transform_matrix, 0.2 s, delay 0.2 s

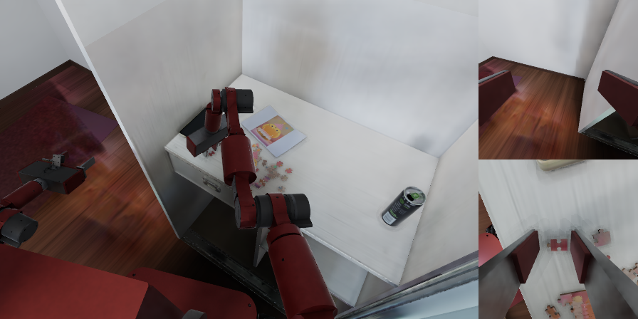R 612 3 23, 15 19 -97, 81 -59 0, 34. L 462 410 44, 92 -3 -40, -2 -100 1, 92. Camera 54 -236 802, 57 13 -81, 23 -97 0
right matrix: 0.573 0.807 0.146 0.612 0.783 -0.591 0.193 0.003 0.242 0.004 -0.970 0.023; gripper: 0.034
left matrix: 0.397 -0.023 0.918 0.462 0.002 -1.000 -0.026 0.410 0.918 0.012 -0.397 0.044; gripper: 0.092

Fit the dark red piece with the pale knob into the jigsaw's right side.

right matrix: 0.558 0.817 0.143 0.614 0.794 -0.576 0.195 0.001 0.242 0.005 -0.970 0.021; gripper: 0.033
left matrix: 0.397 -0.024 0.917 0.462 0.000 -1.000 -0.026 0.412 0.918 0.010 -0.397 0.045
